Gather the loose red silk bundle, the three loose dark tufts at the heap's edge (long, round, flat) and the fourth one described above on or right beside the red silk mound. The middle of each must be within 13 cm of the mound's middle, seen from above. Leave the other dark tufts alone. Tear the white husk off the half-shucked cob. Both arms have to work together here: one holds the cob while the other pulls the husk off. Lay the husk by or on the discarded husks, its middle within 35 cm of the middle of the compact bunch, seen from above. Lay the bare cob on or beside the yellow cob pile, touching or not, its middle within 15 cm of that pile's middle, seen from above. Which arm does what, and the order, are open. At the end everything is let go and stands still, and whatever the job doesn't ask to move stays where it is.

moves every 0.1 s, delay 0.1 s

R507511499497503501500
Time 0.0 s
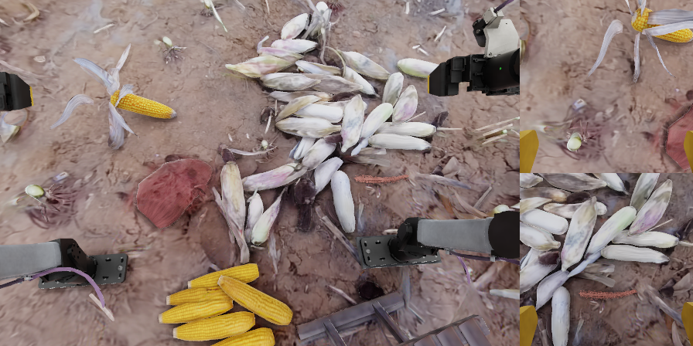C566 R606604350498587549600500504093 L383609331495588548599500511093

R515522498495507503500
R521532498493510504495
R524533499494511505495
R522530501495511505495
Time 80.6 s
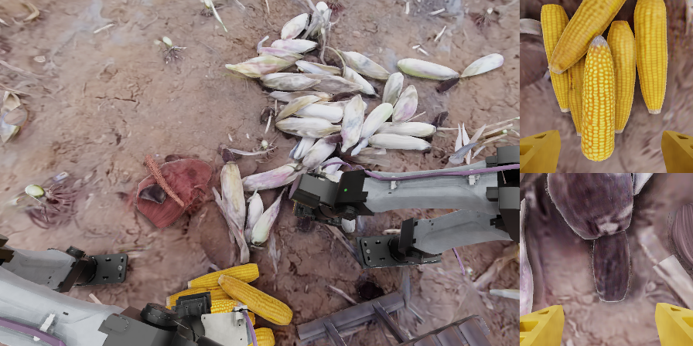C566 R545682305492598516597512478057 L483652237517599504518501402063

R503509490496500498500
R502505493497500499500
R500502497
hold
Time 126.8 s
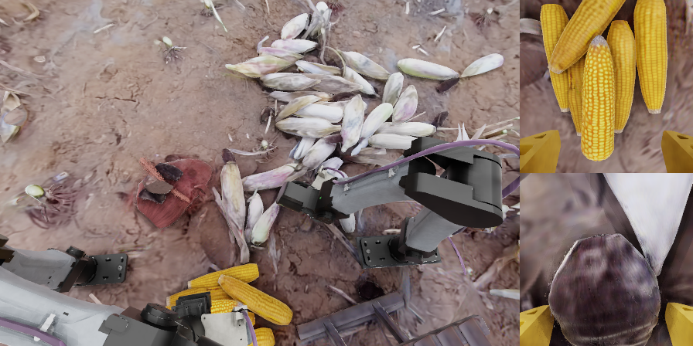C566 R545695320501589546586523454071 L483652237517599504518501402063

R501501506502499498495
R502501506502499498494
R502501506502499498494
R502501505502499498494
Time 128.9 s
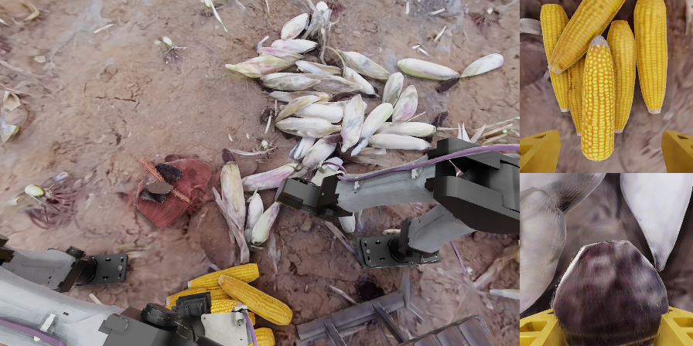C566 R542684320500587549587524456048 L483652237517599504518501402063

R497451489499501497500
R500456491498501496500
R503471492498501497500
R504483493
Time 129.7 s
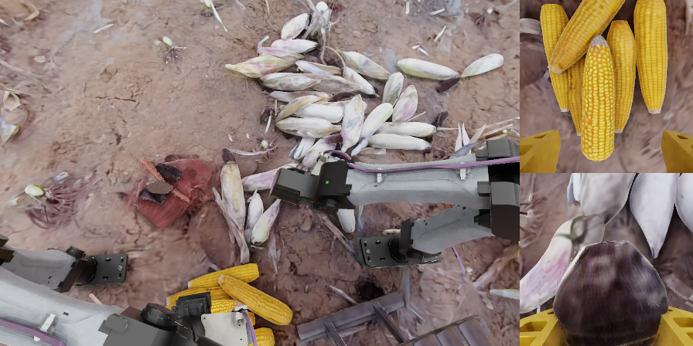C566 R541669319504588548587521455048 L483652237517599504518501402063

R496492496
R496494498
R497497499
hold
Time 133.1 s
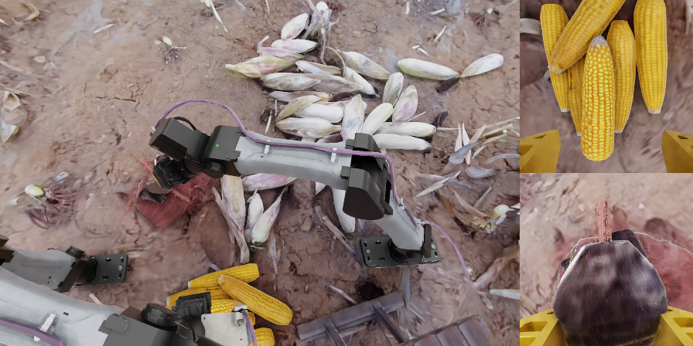C566 R451654321442579520566531568048 L483652237517599504518501402063

R484530506500492500500
R486527506500494500500
R486525507500495501500
R487522507500496502500
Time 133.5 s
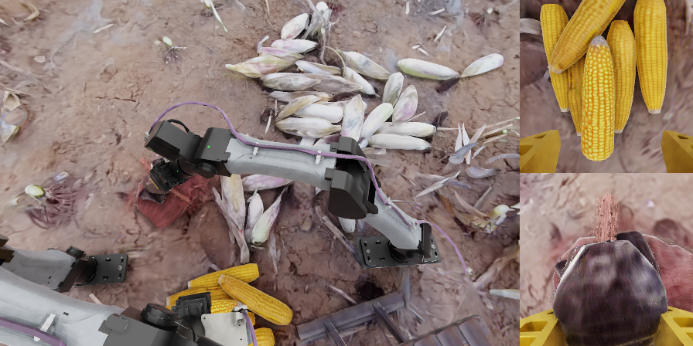C566 R448659321443580518563530572048 L483652237517599504518501402063

R488522507500496502500
R488522507499497502500
R486523508500497502500
R486523508500497502500
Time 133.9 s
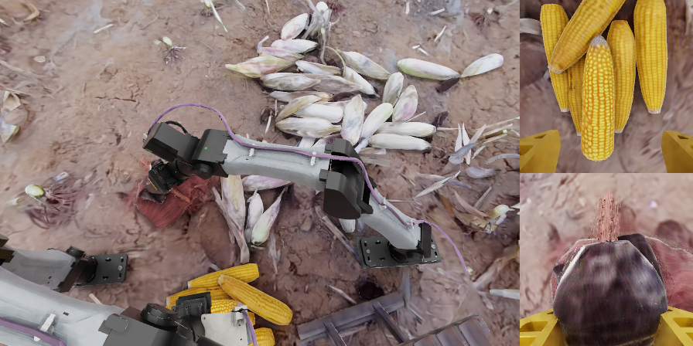C566 R447661321443580517563529572048 L483652237517599504518501402063

R488521507499497502500
R491519506499497502500
R492516506499497502518
R493516506500497502518
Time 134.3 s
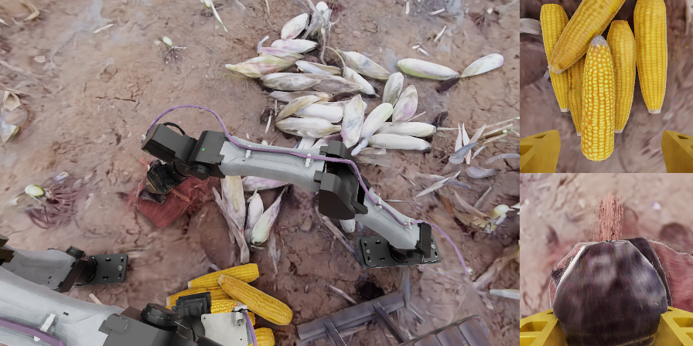C566 R445662322443580517563530572051 L483652237517599504518501402063

R493516506500497502511
R493516506499497502500
R493515506500497502500
R494510505
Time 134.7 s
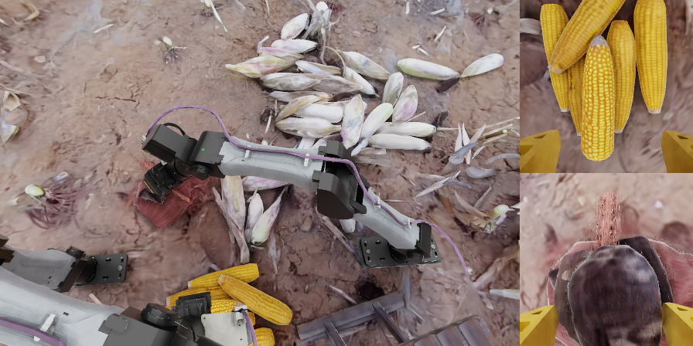C566 R445665322443580516562530572065 L483652237517599504518501402063

R494502503
R495497501
R497497500
R499499499
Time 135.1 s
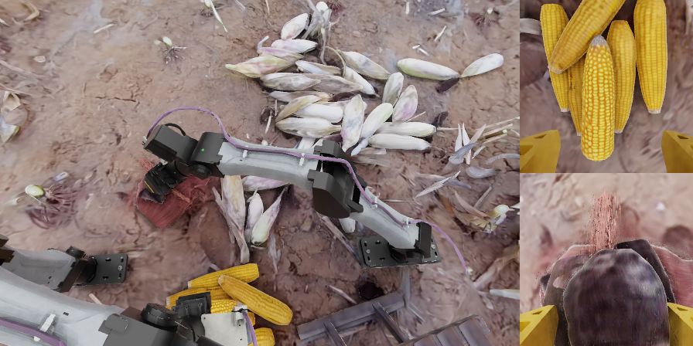C566 R444666323441579515560531574065 L483652237517599504518501402063

hold
hold
hold
R501501499
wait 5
R505486498
R509472497
R519463501500498498500
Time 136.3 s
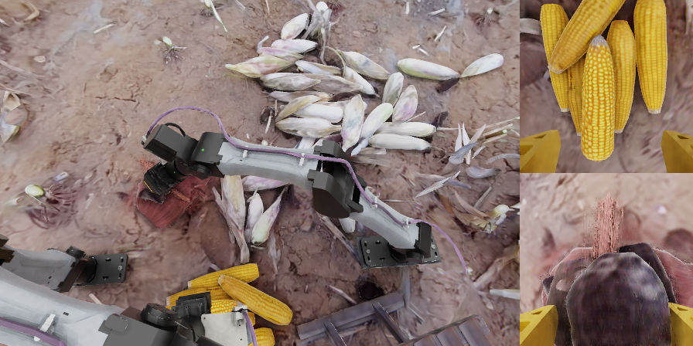C566 R443666323441579515560531574065 L483652237517599504518501402063

R526452506502496498500
R534449514504493498506
R540453520506490498506
R543464523507488497506
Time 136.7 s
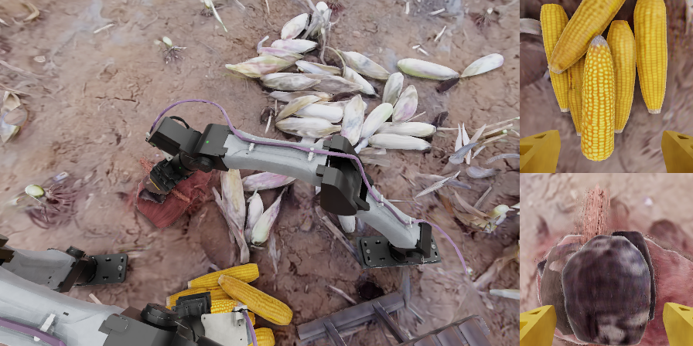C566 R449662325444582514559527576069 L483652237517599504518501402063

R543475522507487495500
R542481518506486495500
R541480515506485495500
R541477515506485495506
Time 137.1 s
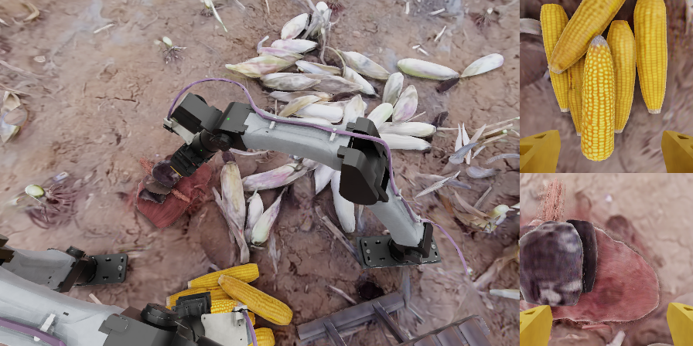C566 R461660334448585513553519583073 L483652237517599504518501402063

R541474516507485496506
R542474516507485496506
R543477514506485496500
R531478507505488497500
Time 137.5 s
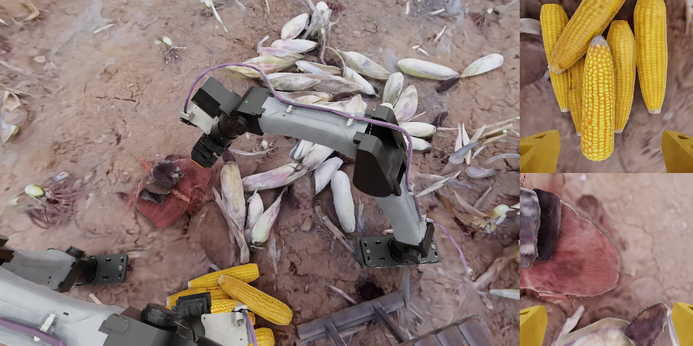C566 R472659341452587512543512589080 L483652237517599504518501402063

R528480505504489497500
R526480503504489498500
R527481503503490498500
R524480503502492498500
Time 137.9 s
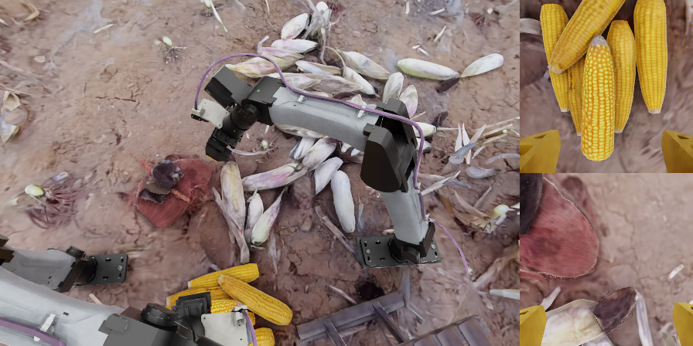C566 R479658345455589511535506593081 L483652237517599504518501402063

R521479502502493499506
R519479499502494499506
R517478498502494500500
R517478498501495500500
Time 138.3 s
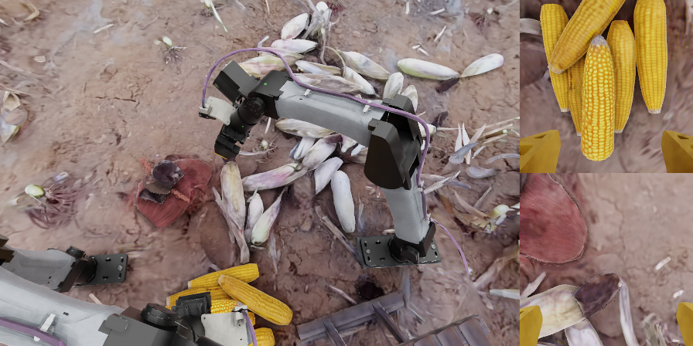C566 R484659347457590510530503595086 L483652237517599504518501402063

R517479499501496500500
R517480499501496500500
R517480498501496500500
R515480497500496501500
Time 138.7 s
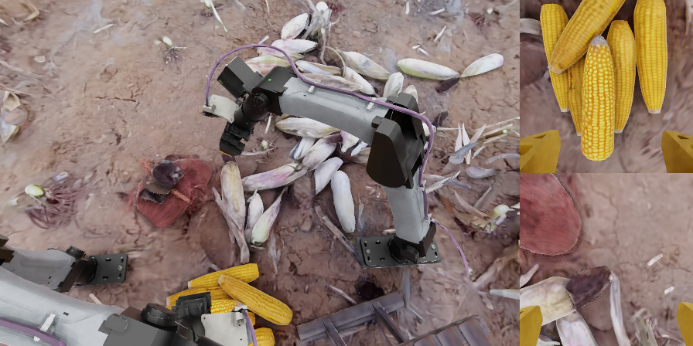C566 R486658349458590511527501596086 L483652237517599504518501402063

R513480495
R510481494
R509481493
R509481492
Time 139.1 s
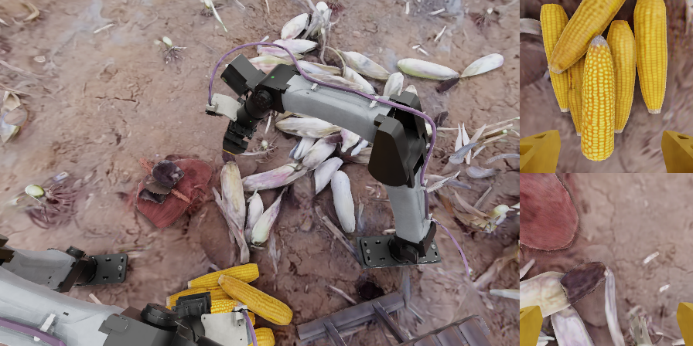C566 R487658350458590510525501597086 L483652237517599504518501402063

R509481493
R507482494
R504487497
R502497498
